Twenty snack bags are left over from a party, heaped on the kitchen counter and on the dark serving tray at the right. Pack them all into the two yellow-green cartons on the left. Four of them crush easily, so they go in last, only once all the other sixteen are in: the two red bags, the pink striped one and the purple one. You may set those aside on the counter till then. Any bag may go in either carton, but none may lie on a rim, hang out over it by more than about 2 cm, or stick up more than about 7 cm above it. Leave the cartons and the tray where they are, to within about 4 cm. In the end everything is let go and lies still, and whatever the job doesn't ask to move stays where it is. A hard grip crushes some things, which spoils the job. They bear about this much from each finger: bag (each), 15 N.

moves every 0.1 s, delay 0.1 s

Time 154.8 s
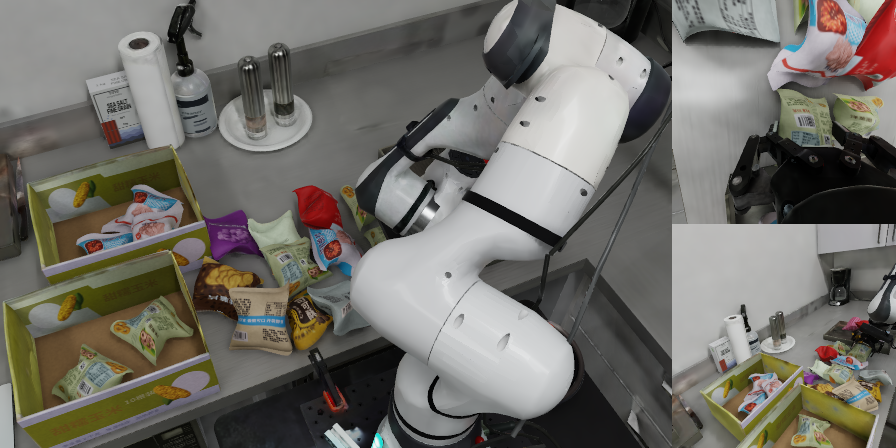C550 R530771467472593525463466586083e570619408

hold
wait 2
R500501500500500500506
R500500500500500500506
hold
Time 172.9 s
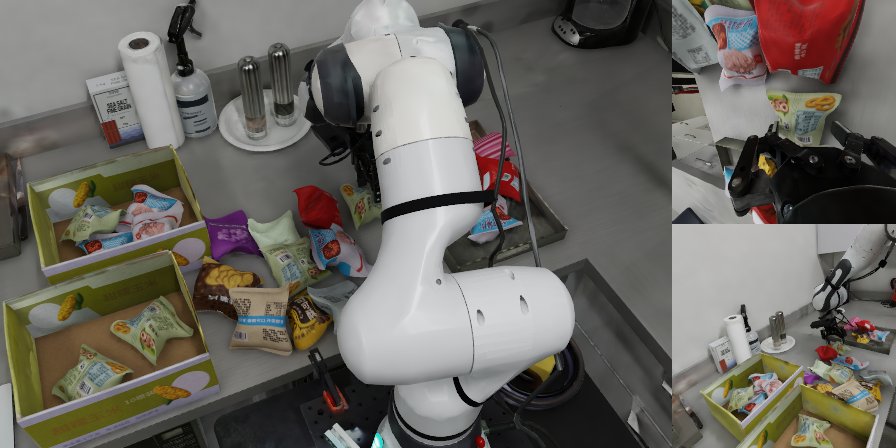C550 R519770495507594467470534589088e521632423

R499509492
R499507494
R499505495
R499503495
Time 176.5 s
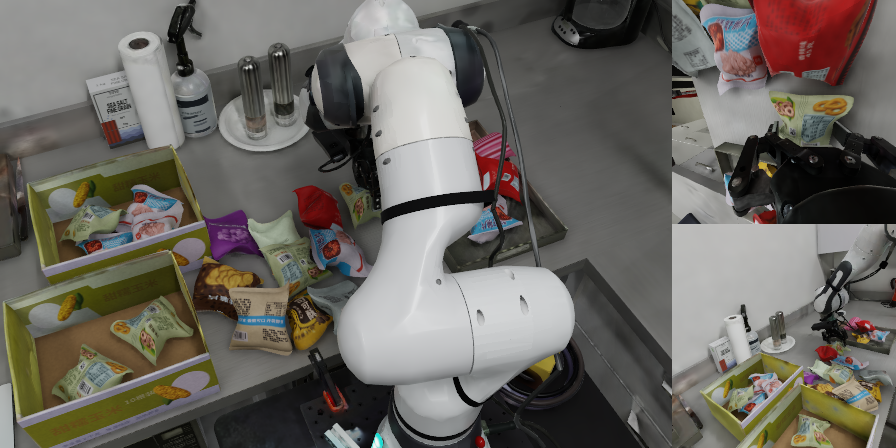C550 R519772493506594467472533590087e521632423

hold
hold
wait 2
R500501500500500500506
R500500500500500500506
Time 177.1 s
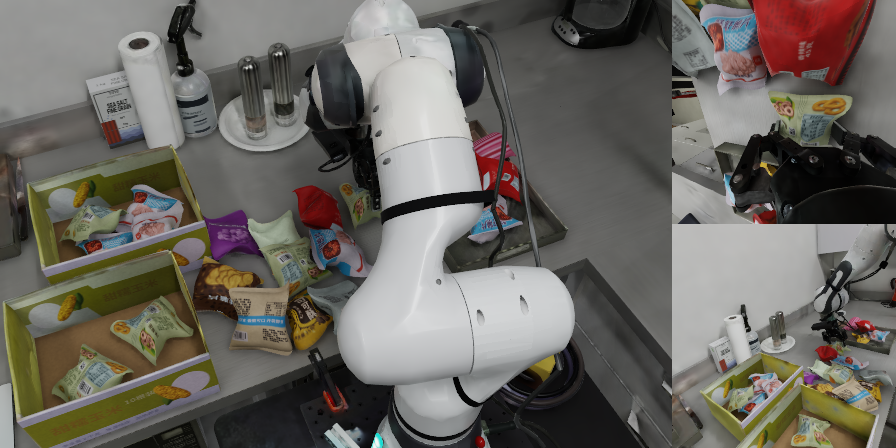C550 R519772493506594467472533590082e521632423

hold
hold
R500500501500500500493
R500500501500500500493
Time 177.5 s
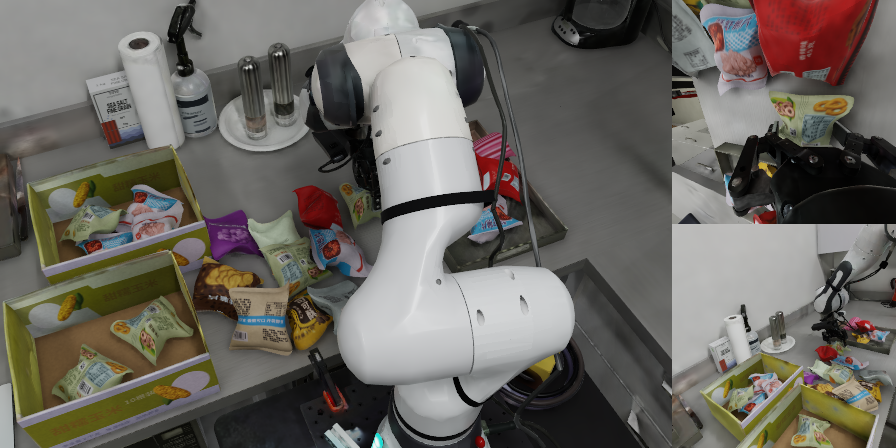C550 R519772493506594467472533590087e521632423

hold
hold
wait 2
R500500500500500500506
R500500500500500500506
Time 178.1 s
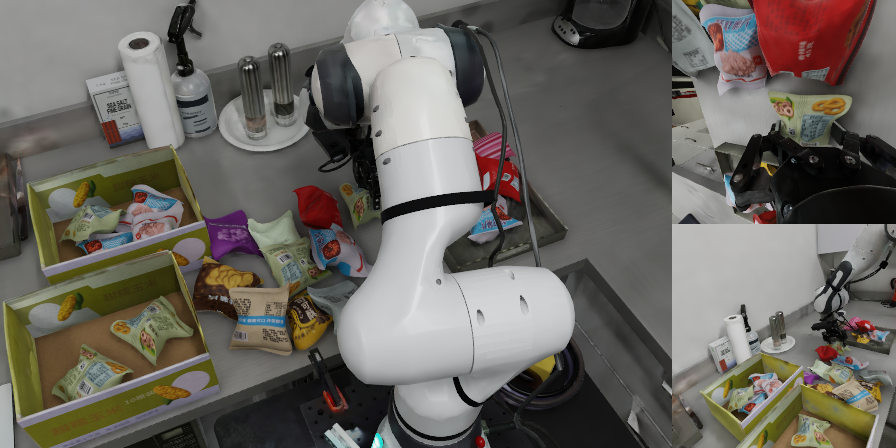C550 R519772493506594467472533590081e521632423

hold
hold
R500500500500500500493
R500500500500500500493
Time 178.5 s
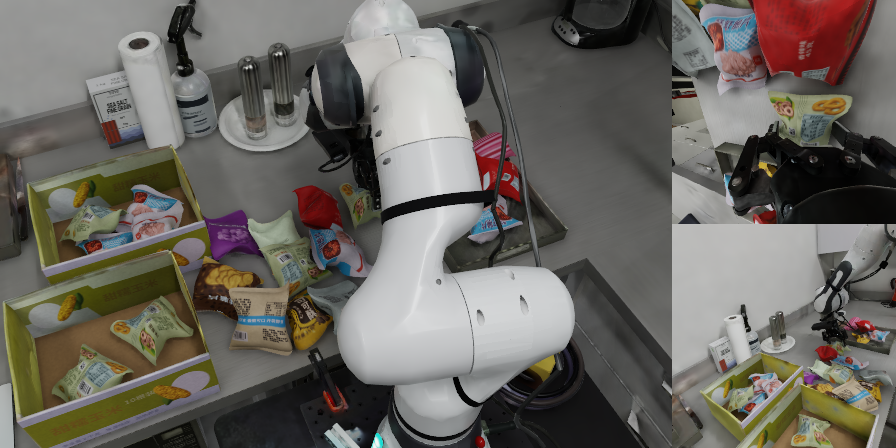C550 R519772493506594467472533590086e521632423

R500500500500500500495
hold
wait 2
R500501499500500500506
R500500499500500500506
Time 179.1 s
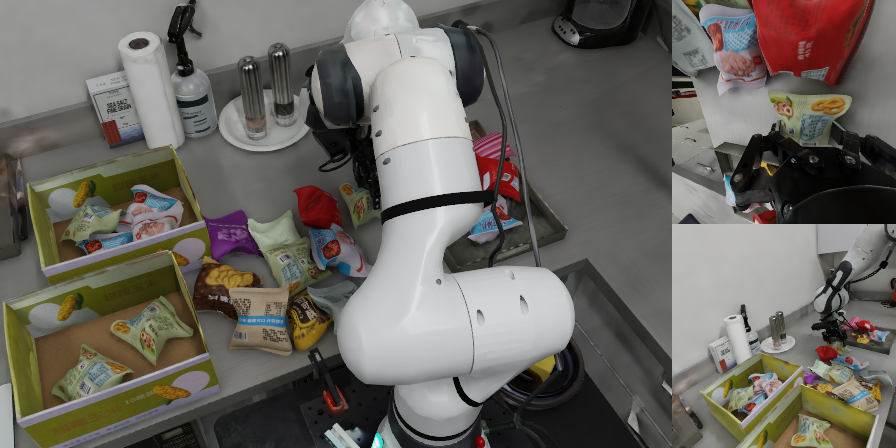C550 R519772493506594467472533590080e521632423

R500500499500500500506
hold
R500500501500500500493
R500500501500500500493
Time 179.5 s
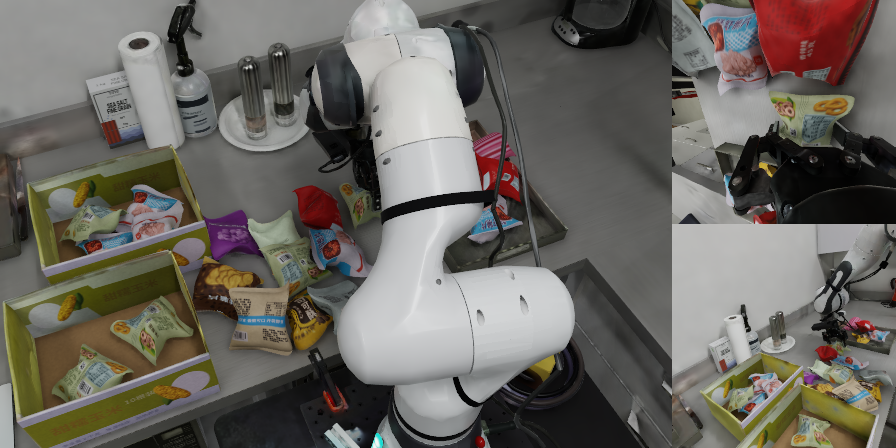C550 R519772493506594467472533590085e521632423

R500500501500500500495
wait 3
R500499500
R500497500
R500493500
R500488500
R500481500
R500474500
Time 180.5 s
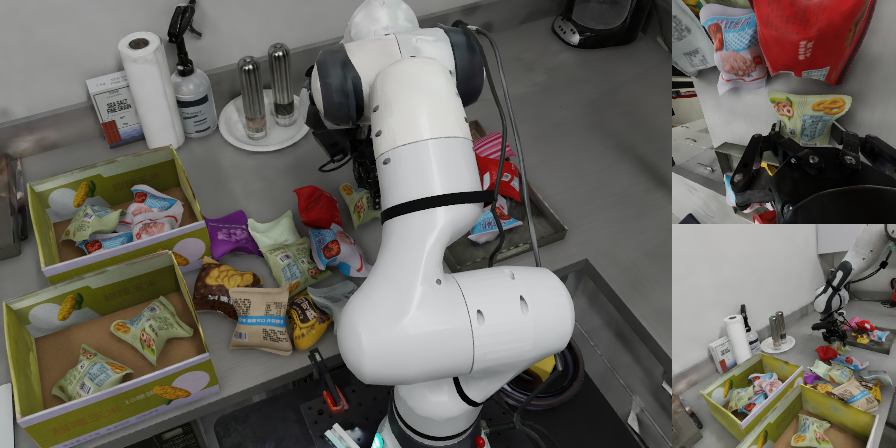C550 R519772493506594467472533590080e521632423

R499464499
R499456496
R499456494
R500460492
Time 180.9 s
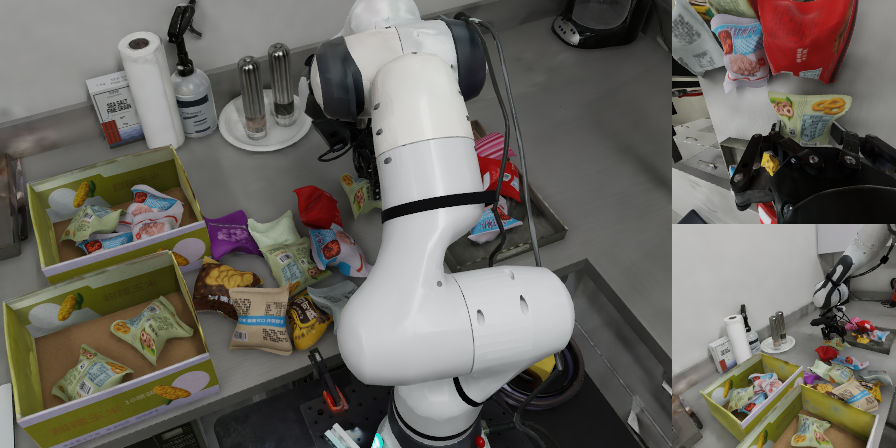C550 R519765495506595468472532591080e521628422

R500471491
R501482491
R501489491
R501492492
